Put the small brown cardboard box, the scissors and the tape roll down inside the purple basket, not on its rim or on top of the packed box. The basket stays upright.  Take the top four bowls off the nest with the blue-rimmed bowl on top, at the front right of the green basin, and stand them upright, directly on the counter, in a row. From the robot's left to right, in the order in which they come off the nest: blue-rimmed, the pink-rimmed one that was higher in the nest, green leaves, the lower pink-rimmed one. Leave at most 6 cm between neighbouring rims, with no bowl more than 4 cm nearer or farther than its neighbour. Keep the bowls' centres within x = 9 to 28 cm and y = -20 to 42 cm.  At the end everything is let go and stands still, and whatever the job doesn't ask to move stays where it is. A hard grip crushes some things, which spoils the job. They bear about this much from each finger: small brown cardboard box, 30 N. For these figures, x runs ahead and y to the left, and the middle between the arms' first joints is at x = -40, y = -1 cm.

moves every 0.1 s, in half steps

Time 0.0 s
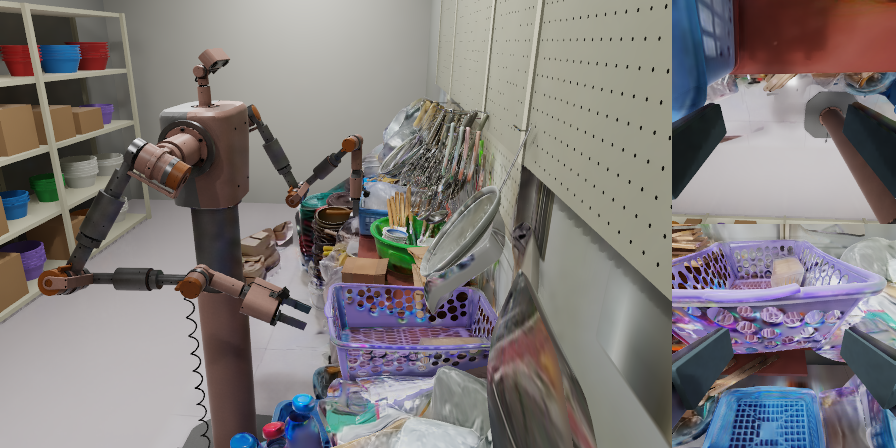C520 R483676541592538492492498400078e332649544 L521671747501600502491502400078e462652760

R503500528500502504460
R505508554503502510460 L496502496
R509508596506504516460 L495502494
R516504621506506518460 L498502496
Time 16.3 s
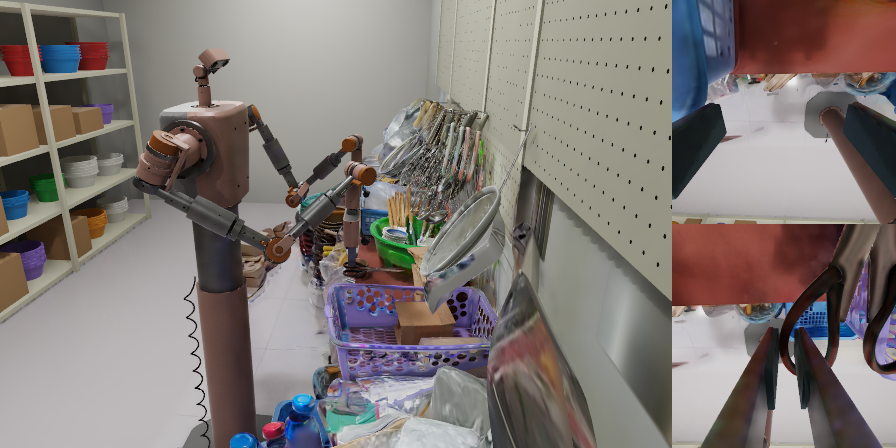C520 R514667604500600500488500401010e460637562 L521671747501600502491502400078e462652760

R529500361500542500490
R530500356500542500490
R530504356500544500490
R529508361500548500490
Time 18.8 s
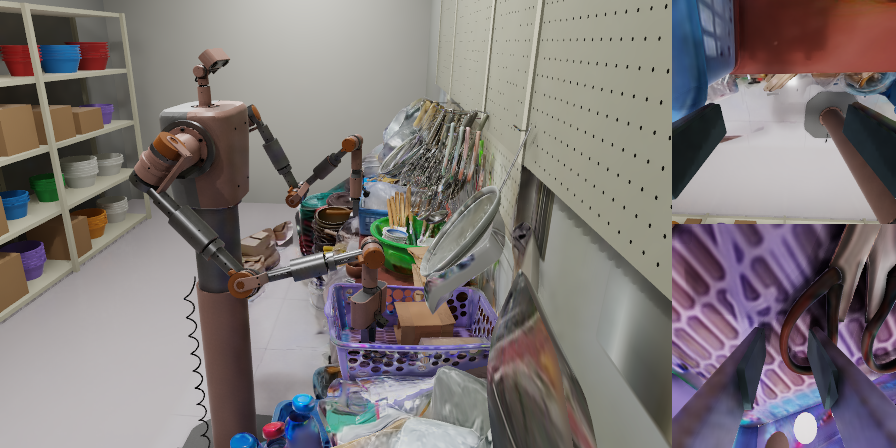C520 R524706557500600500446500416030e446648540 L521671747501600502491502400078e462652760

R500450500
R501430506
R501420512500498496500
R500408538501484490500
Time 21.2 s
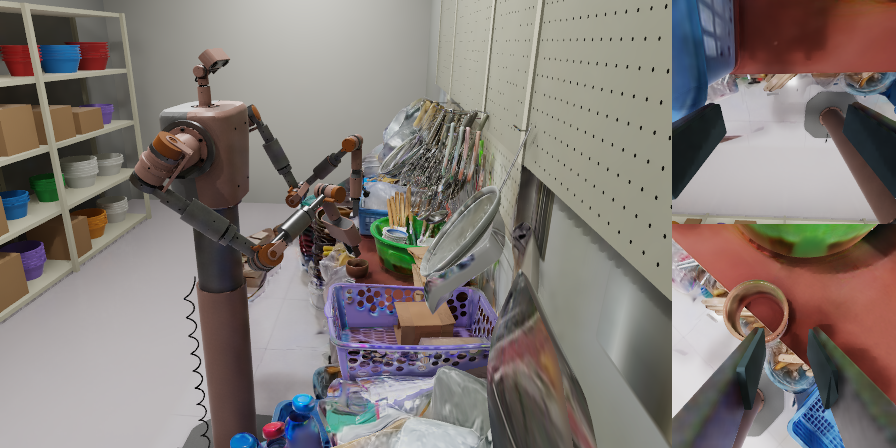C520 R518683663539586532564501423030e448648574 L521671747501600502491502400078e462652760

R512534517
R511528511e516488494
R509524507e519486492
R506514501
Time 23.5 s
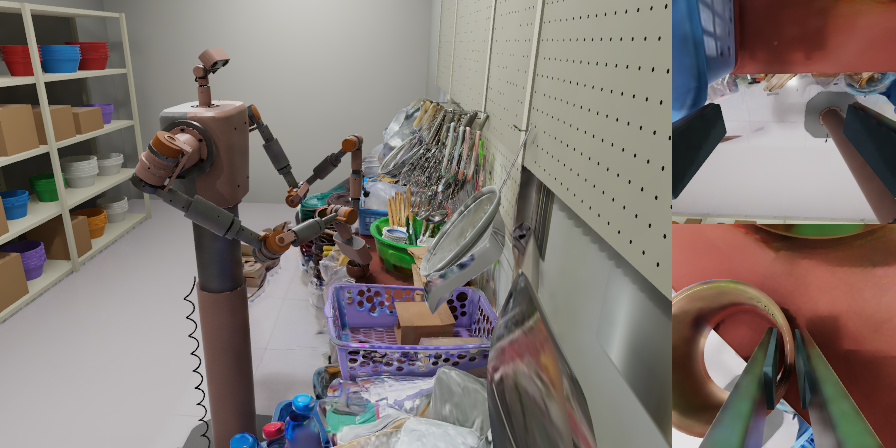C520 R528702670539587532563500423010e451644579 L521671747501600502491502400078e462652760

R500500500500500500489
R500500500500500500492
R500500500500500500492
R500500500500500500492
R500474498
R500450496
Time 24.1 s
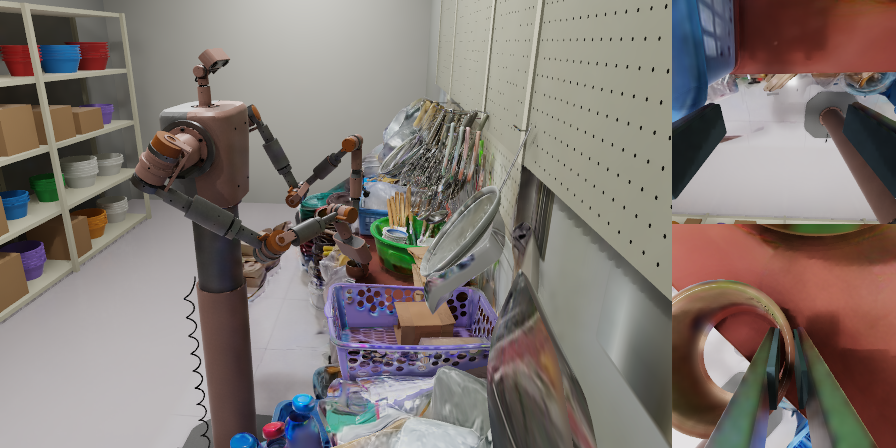C520 R528700669538587531564500423009e452644578 L521671747501600502491502400078e462652760

R505428473
R511418453
R517404426
R519394410
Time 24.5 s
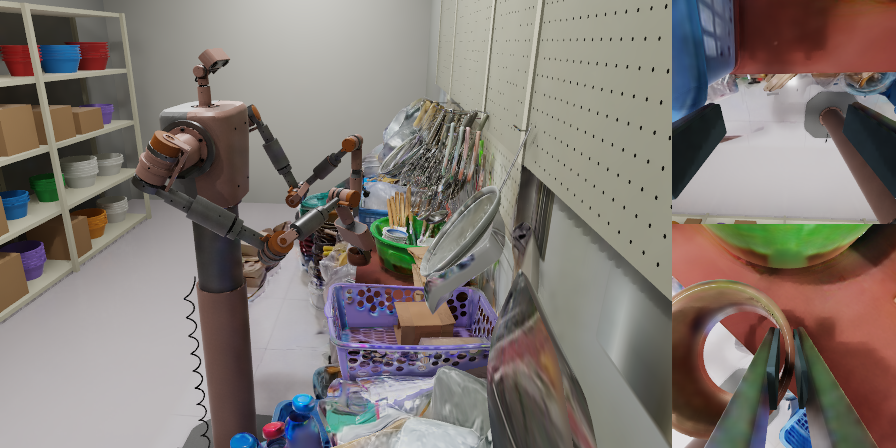C520 R529683659538587531564500423009e456641570 L521671747501600502491502400078e462652760

R519396410
R518402416
R514424436
R511444453
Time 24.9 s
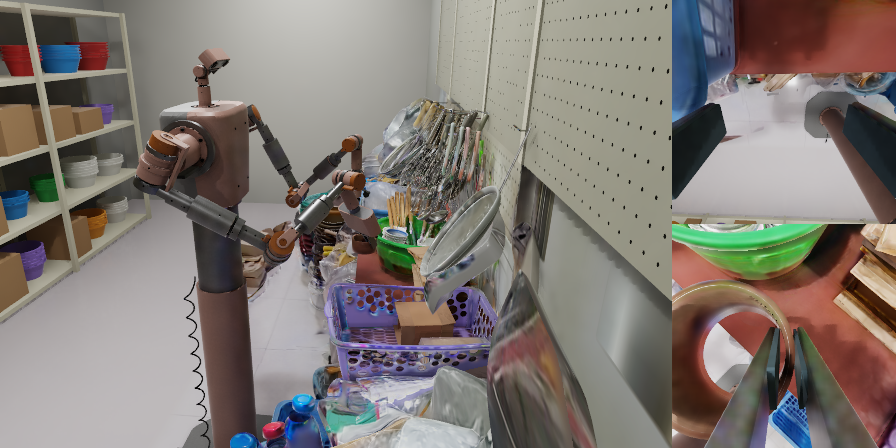C520 R532666644538587531563500422009e461637560 L521671747501600502491502400078e462652760

R508474475e500500498
R503492494e495506509
R502496502
hold
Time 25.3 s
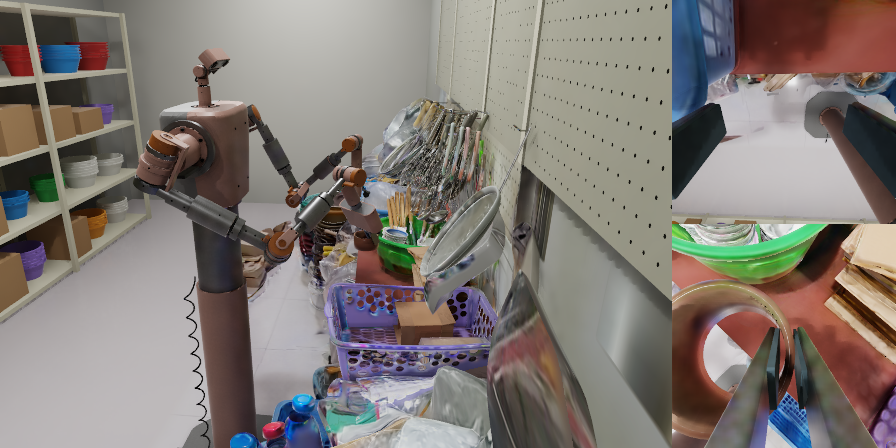C520 R534662642539586531563499423009e461637559 L521671747501600502491502400078e462652760

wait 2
R499500472500504500492
R501500446500508500492
R503500407500512500492
R505500383500516500492
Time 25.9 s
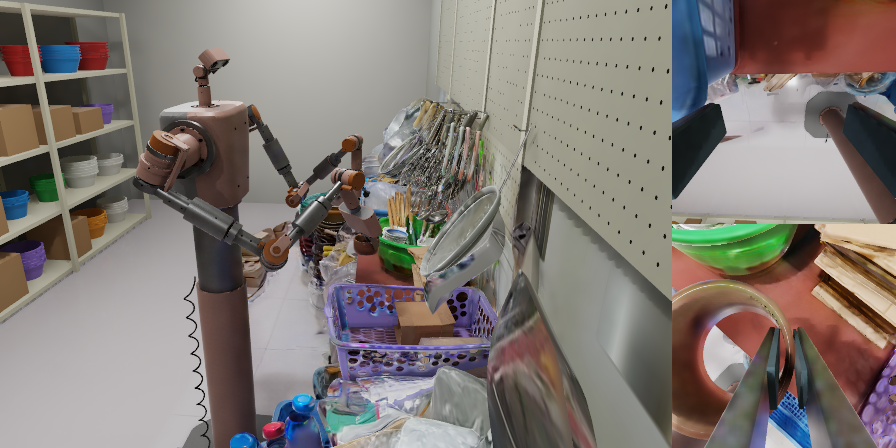C520 R533662629540587529559500419009e459639552 L521671747501600502491502400078e462652760

R505500363500518500492e464530435
R504500357500520500492e458530436
R504500355500522500492
R504500355500520500492
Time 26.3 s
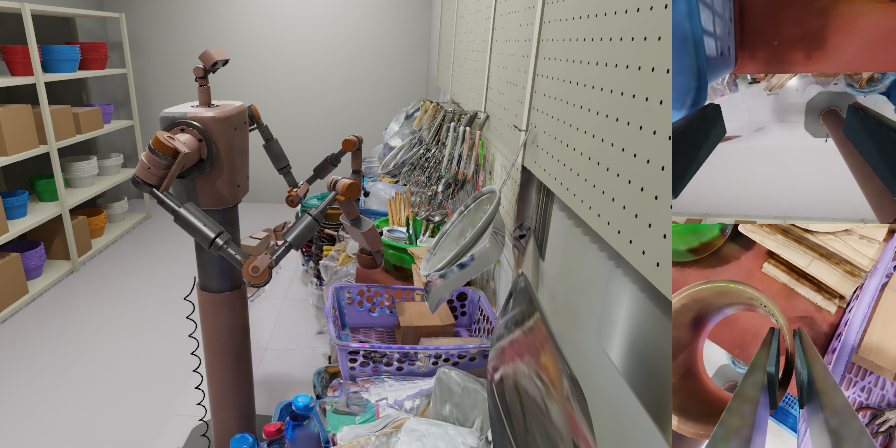C520 R534662601544587523547499412009e451643537 L521671747501600502491502400078e462652760

R504500353500520500492
R504500353500520500492
R503506365500520500492e458508442
R502512379500520500492e459510454
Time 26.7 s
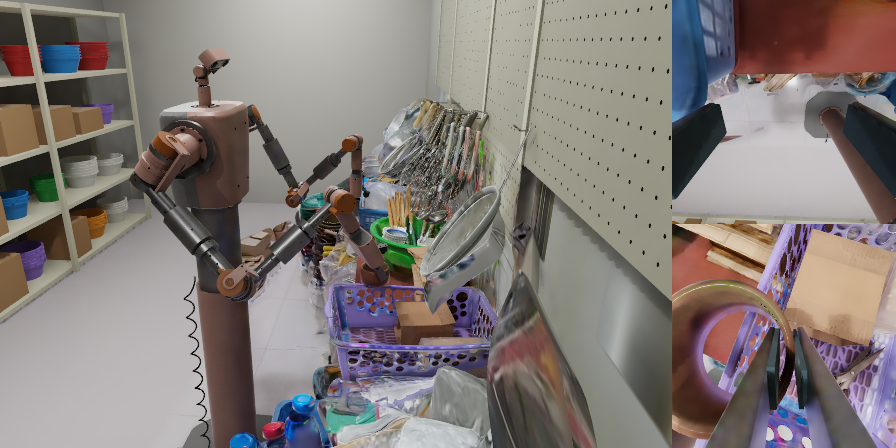C520 R535663573547587517534499406009e443645523 L521671747501600502491502400078e462652760

R502546413500514500492
R502574438500508500492
R499606464
R498626478500504502492
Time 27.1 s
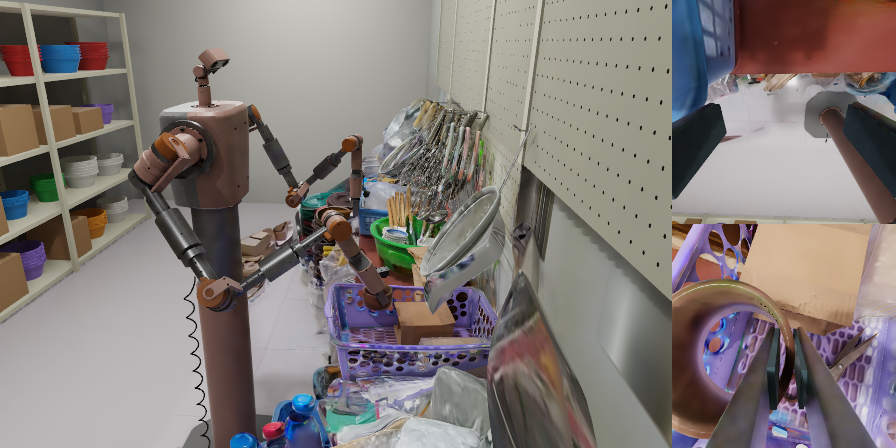C520 R536678562549586515530500405009e433649519 L521671747501600502491502400078e462652760

R495616490
R494596497
R496570500
R498554500
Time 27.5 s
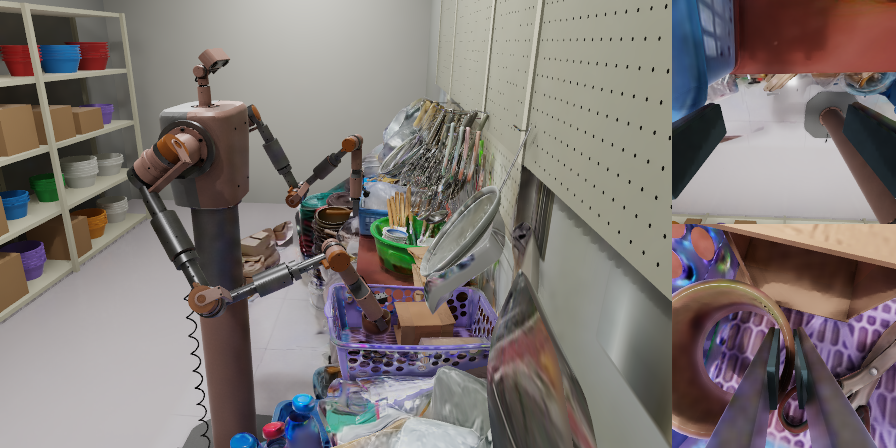C520 R535696561548586515529500404009e426654520 L521671747501600502491502400078e462652760

R498538500
R498530500
R500516500
R500506500
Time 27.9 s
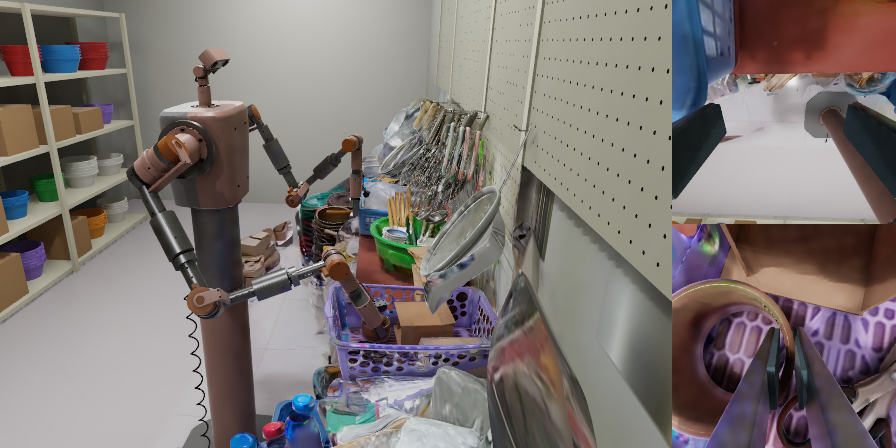C520 R535700561548586515529500404009e425655521 L521671747501600502491502400078e462652759

hold
hold
R500500498500500500518 L509486485496488500460
R500500500500500500518 L517472470492476499460
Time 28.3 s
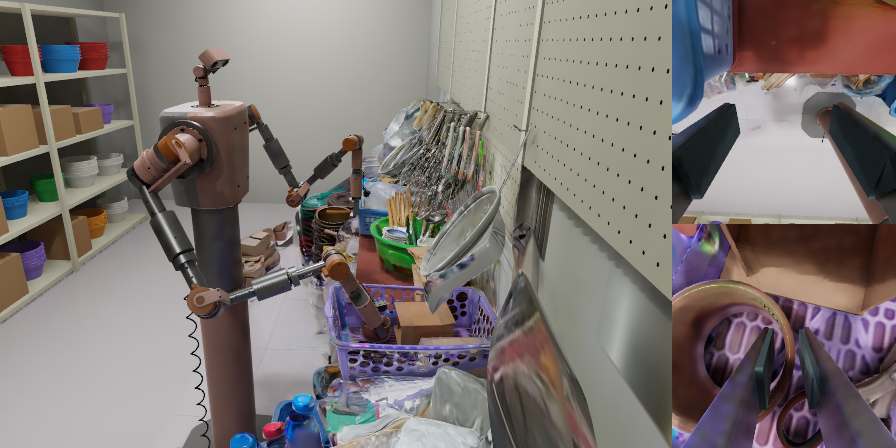C520 R535700561548586515529500404021e424655520 L522670745500600501497501400051e464651756

R487478495500500500509 L529452445486464497460
R475456492 L537440428482452498473
R467434487 L546440413480446498487
R464424485 L551446405478444498495e535462428
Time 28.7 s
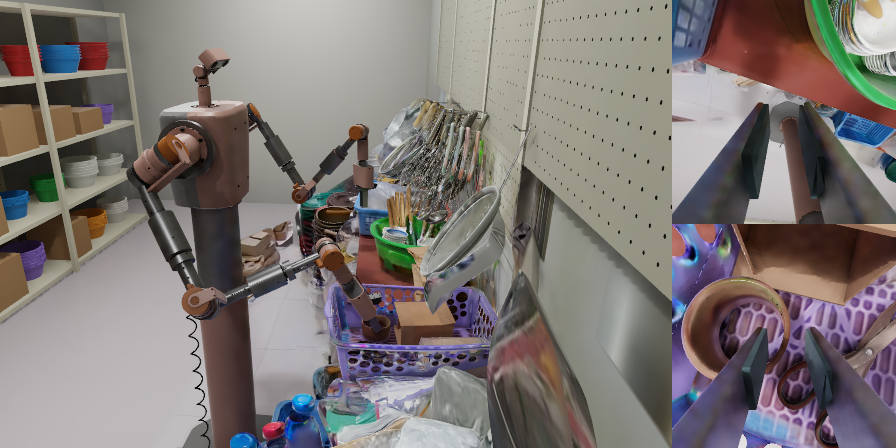C520 R530692559547587514529500404026e423653517 L530659730504599489534488407018e471645741

R455404476 L551462401478444496500e522470440
R449388471 L551474405480444496500
R438384462 L551488403480444498500
R429386457 L550496399478446498500e493490448
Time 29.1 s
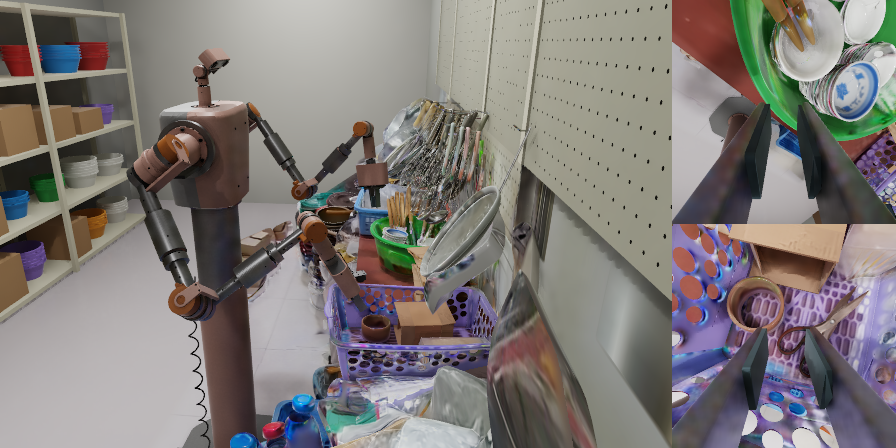C520 R517672554546587514529500404026e421650509 L541655711514596477569474433017e472640728

R421410451 L540502418482456498500e494500476
R417430450e456486458 L530506441488468497500
R434456458e457492468 L520526462494484499500
R449474469 L515542470e492516525
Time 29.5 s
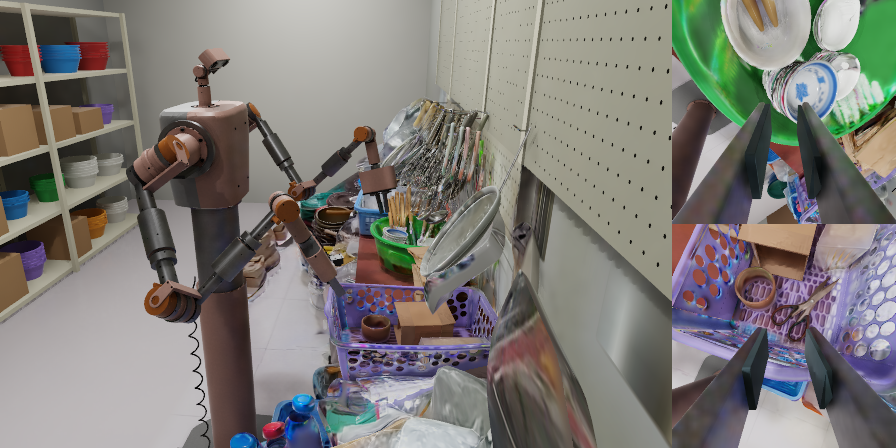C520 R503658545548587514529500404026e415646501 L547657699520594472580468450017e471641725

R474488482 L508540483e498518544
R491496493 L505532493
L505528493
L505526493e502508538
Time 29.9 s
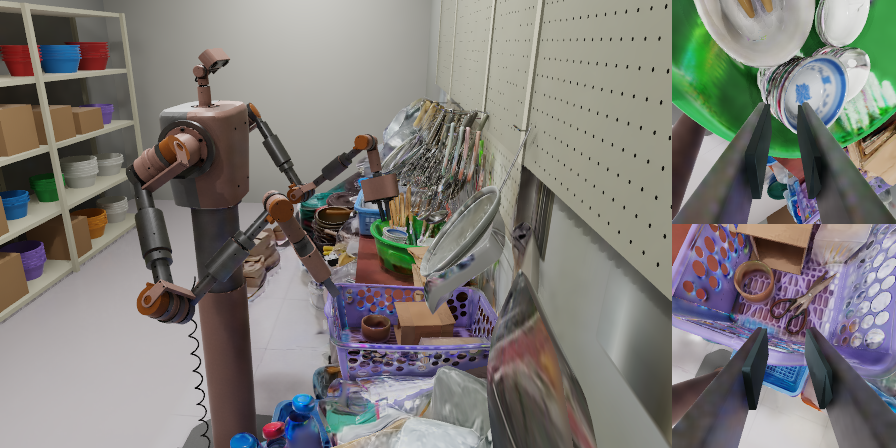C520 R501658543547587514529500404026e412646500 L548663696520594472580468450017e470643730

L502516496e506506538
L500506504
hold
hold
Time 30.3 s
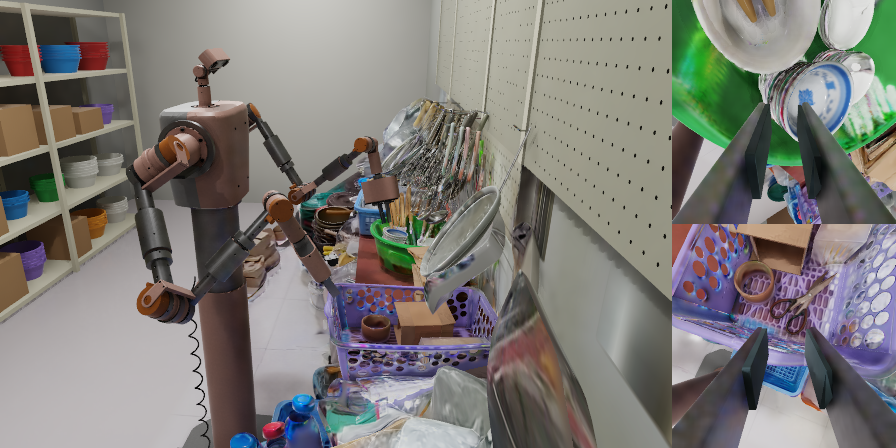C520 R501658543548587514529500404026e412646500 L549665698520594473580469450017e471644734

hold
L501508492
L502518482498500502500
L502522482e505502530
L501520486e508502543
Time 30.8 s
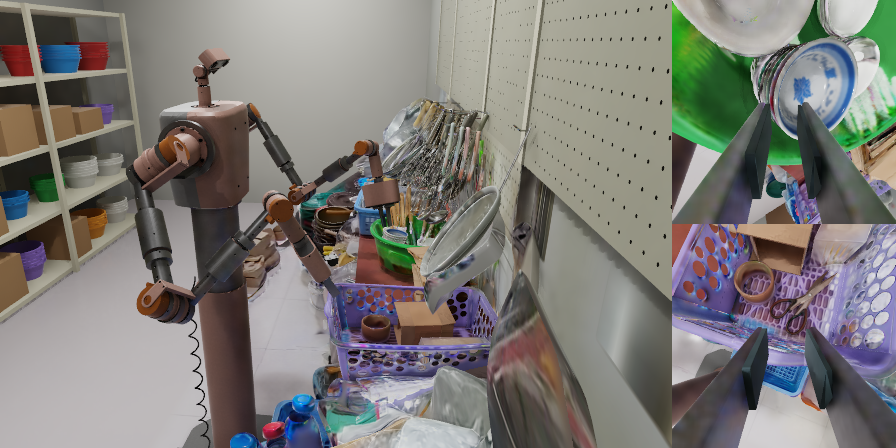C520 R501658543548587514529500404026e412646500 L549668693519594471580468450017e471644736

L501520494
L504520498
L502512498e502500522
L500504500e504498520
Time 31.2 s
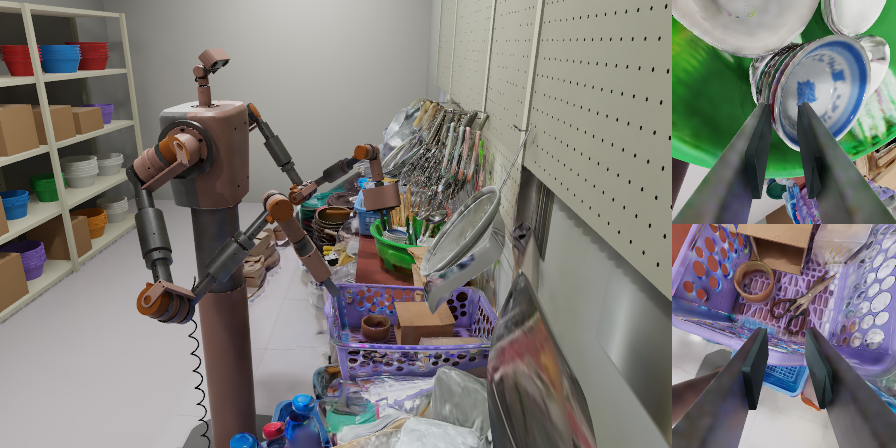C520 R501658543548587514529500404026e412646500 L549671692519594472581469450017e471645740

hold
hold
hold
L500500500498500500484
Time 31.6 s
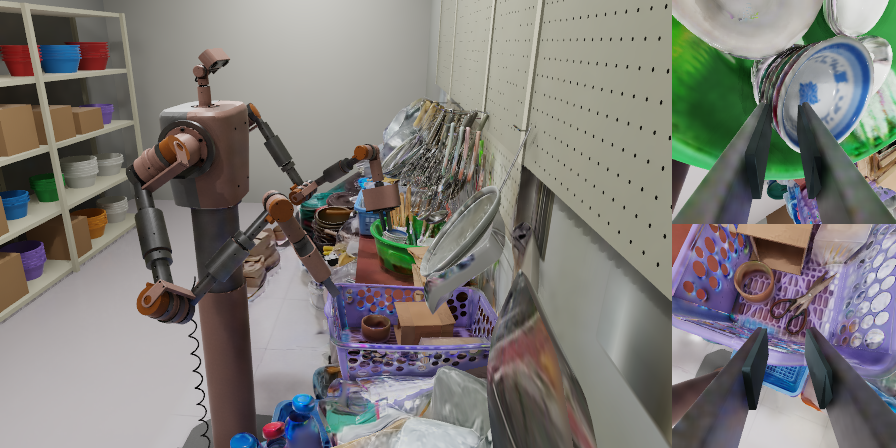C520 R501658543548587514529500404026e412646500 L549671693519594472581469450011e471645741

L500500500498500500484
hold
hold
hold
L502490500
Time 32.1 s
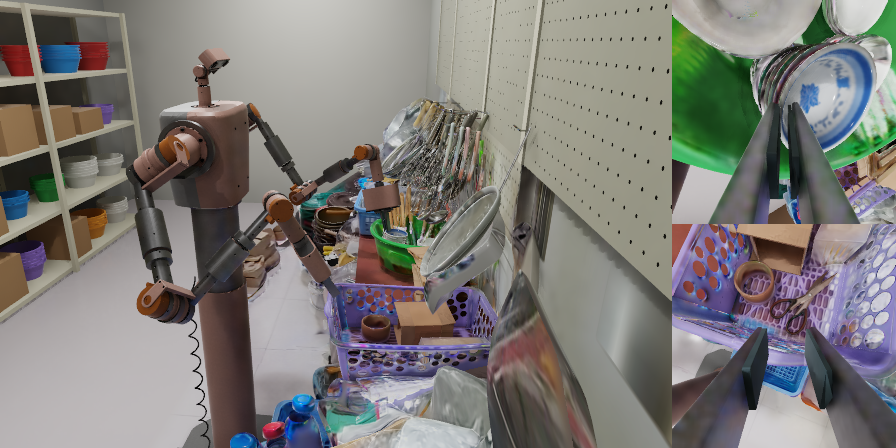C520 R501658543548587514529500404026e412646500 L549671692519594471581469450004e472644741

L504478502
L508456501
L510442501e539464524
L512442501e539462530
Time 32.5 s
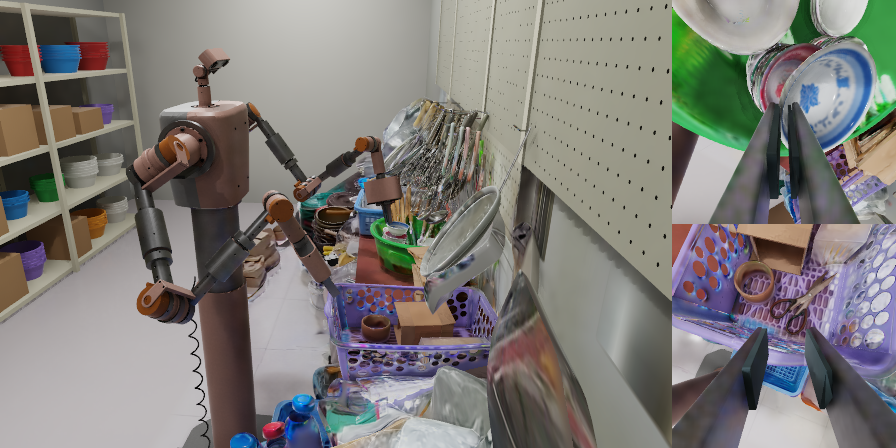C520 R501658543548587514529500404026e412646500 L551662693518594471581469450004e476640742

L511448507
L506470503
L502490500
hold
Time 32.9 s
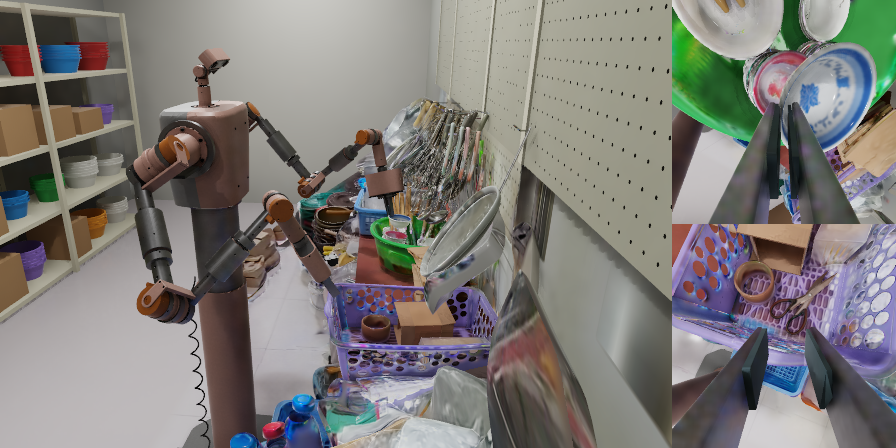C520 R501658543548587514529500404026e412646500 L552657693519594471580468450004e479636744

hold
hold
hold
hold
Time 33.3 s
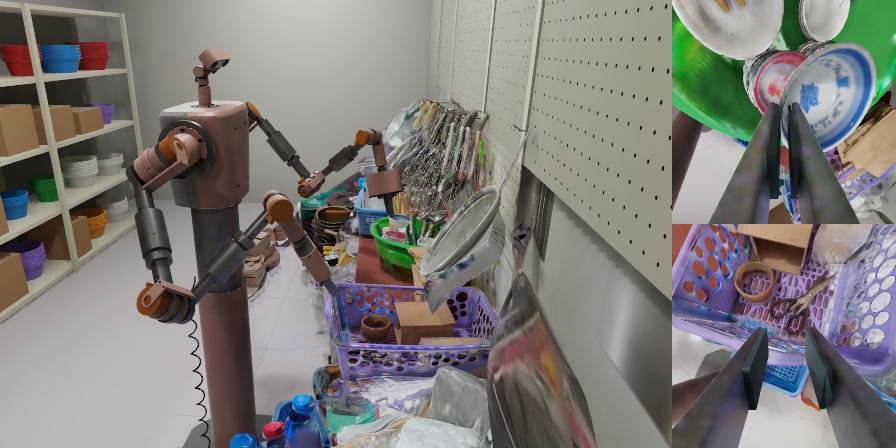C520 R501658543548587514529500404026e412646500 L552657693519594471580468450004e479637744

hold
L475500494502500498497
L450500487
L417500478501500494497
L395500470501500490497e453550513
